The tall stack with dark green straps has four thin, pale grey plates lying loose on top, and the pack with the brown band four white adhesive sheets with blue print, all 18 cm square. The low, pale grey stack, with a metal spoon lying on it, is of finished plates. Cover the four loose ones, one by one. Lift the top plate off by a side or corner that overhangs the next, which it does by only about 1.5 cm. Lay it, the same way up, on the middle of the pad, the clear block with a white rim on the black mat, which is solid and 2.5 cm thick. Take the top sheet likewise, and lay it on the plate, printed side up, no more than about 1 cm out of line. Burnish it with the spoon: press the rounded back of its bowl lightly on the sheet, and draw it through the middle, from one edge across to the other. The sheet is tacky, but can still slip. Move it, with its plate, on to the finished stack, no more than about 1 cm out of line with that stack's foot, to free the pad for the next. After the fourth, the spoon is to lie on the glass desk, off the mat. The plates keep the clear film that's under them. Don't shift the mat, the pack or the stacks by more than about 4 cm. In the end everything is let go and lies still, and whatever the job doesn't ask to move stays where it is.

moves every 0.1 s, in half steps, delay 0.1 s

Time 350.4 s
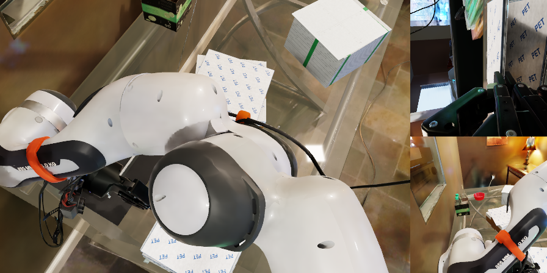C563 R492679298586527457476596512006e515596287

hold
hold
hold
hold
hold
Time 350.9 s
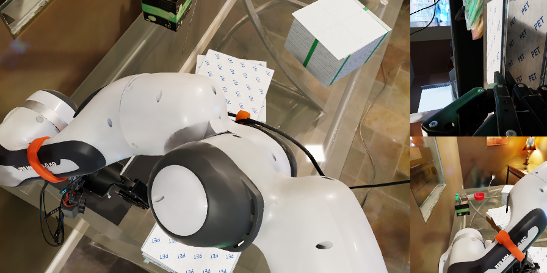C563 R492679298586526457477596512006e515596287

hold
hold
R499500498501500502521
R500500500501500502521
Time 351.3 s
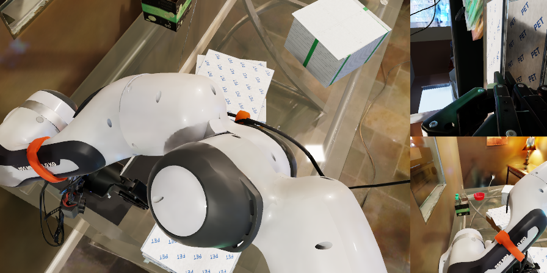C563 R492679298586526457477596512006e515596287

R500500500501500502521
R502496499500500500513
R504494499
R504494499
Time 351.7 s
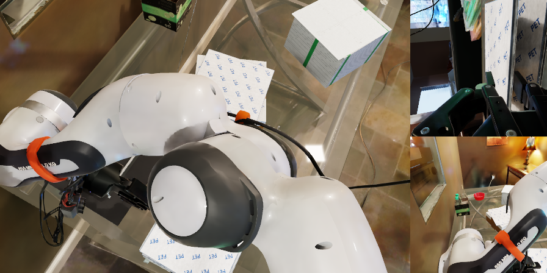C563 R492680298586527456476596513028e515596287

R504496500
R504496500
R504496500
R504496500
R504496500
R504496500
R504498499503498508500
R504502499507498514500
R502508499512498526500
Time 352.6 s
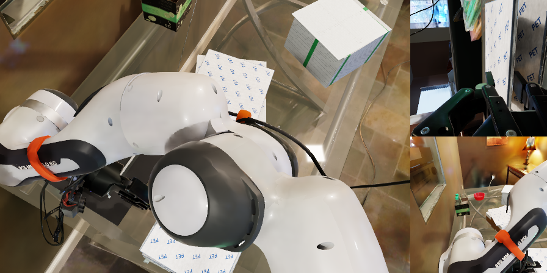C563 R492680298586528457475596513028e516594287

R502512499516498532500
R504512500520498537500
R508512499521498539500
R511512500520496535500
